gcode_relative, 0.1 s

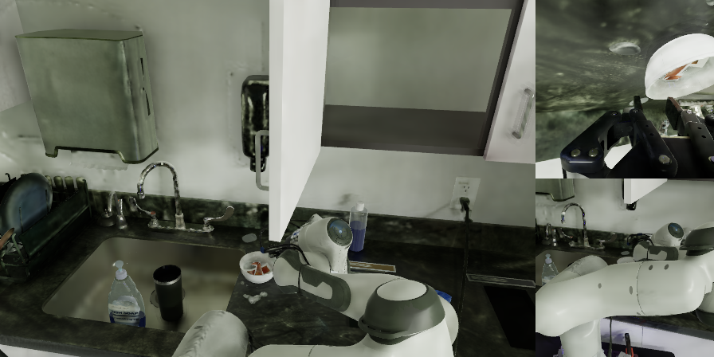R 587 -97 78, 60 44 -67, -40 89 24, 35. Camera -404 -139 835, 89 7 -45, 7 -100 0

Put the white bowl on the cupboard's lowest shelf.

G91 G1 X-0.8 Y-0.6 Z2.6 A0.0 B0.0 C0.0 S34.6
